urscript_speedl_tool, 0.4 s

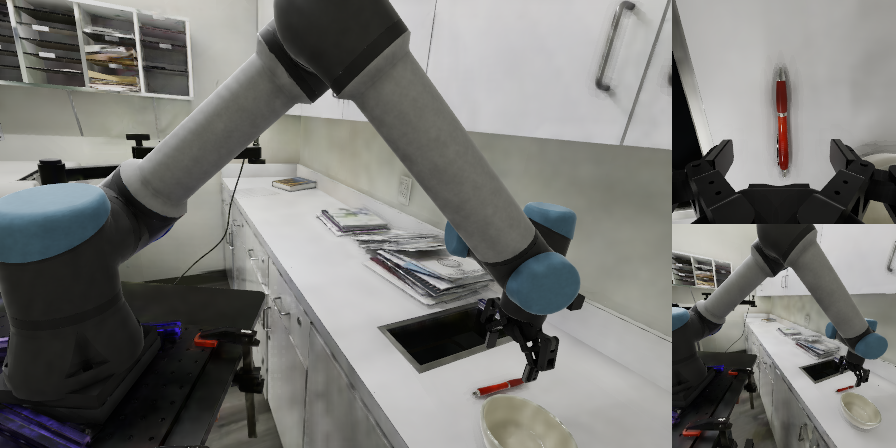R 355 420 506, 0 100 0, 31 0 -95, 85. Camera 490, 2 32 95, 100 -7 0

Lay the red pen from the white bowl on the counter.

speedl(in_tool([-0.001, 0.000, -0.007, 0.00, 0.00, 0.00]), a=5)
rq_move(1)
